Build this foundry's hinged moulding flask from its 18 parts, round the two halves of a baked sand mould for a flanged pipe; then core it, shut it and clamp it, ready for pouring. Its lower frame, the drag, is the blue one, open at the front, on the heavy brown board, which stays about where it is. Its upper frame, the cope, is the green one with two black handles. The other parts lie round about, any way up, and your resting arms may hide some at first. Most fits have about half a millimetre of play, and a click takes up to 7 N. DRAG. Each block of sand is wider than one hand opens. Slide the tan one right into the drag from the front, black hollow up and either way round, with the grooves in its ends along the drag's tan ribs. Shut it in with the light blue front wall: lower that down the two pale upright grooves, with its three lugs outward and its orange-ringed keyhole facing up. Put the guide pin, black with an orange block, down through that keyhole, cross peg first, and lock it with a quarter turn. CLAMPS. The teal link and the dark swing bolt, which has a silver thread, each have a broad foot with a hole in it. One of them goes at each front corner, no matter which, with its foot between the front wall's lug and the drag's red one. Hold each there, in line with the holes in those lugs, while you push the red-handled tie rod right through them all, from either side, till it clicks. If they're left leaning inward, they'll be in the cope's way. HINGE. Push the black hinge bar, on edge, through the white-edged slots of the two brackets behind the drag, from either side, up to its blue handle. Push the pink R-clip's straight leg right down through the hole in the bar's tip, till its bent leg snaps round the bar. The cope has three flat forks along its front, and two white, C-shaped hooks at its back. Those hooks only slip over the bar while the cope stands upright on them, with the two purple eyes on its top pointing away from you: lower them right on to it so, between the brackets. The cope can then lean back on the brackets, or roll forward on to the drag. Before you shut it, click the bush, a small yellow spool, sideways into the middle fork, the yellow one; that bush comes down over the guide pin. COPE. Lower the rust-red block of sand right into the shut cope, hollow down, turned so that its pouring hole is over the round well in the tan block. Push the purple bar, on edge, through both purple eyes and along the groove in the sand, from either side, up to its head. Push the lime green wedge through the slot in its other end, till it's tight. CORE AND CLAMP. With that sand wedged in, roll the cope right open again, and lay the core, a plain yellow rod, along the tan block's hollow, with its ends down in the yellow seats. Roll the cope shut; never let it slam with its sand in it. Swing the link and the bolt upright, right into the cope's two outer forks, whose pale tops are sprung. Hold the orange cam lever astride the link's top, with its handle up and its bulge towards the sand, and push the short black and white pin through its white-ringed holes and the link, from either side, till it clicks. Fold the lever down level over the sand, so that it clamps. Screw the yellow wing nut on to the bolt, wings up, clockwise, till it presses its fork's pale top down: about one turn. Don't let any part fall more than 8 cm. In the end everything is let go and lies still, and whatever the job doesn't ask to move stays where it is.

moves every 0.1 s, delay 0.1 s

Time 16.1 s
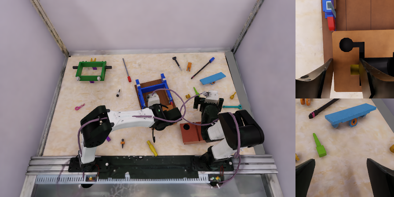C560 R572721375525516595596488477087 L498724346480571568597503526042

hold
L500501500500499500514
L500501499500499500507
L501501499500499500507
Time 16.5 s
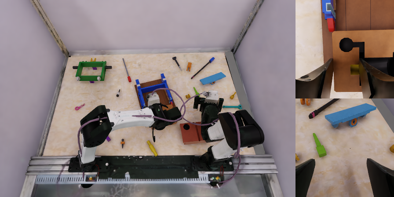C560 R572721375525516595596488477087 L498724347480570568597503526046

L500501498
L500501498
L500501498
L500501498
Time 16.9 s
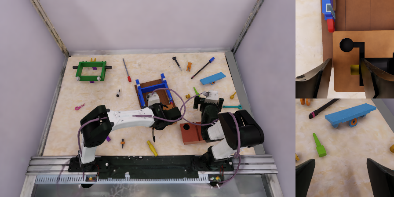C560 R572721375525516595596488477087 L498724347480570568596503526049

L501497495
L502492492
L504484489
L504477485499501501500
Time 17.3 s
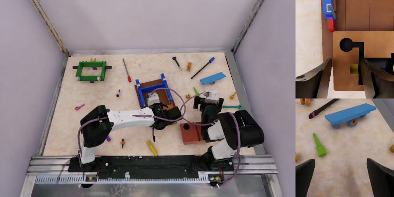C560 R572721375525516595596488477087 L498723347479570568596501528049

L502481487
L499488490
L495494495
L496495497
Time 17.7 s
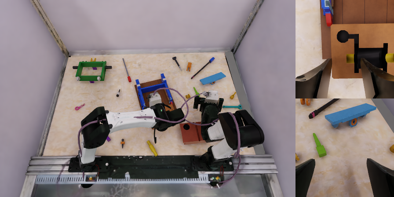C560 R572721375525516595596488477087 L500719344480570568596502527049

L497495498
L498495498
L499495498
L500495499
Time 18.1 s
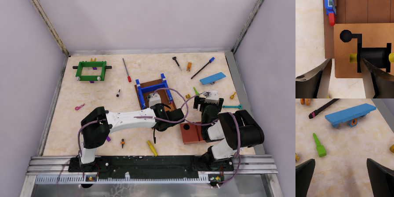C560 R572721375525516595596488477087 L499719343479570568596503527049

L501496500
L501498500
hold
hold
